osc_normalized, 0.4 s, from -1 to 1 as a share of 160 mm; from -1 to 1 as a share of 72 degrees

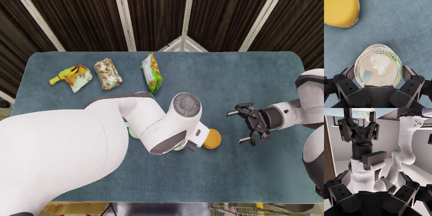R 412 -287 202, -26 96 10, -97 -26 0, 85. L 412 -108 63, -1 0 -100, -84 54 0, 85. Camera 228 -46 826, 38 0 -93, -1 -100 0

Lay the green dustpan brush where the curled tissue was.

[0.000, 0.000, 0.000, 0.000, 0.000, 0.000, -1.00, 0.005, 0.002, 0.069, 0.000, 0.000, 0.000, -1.00]
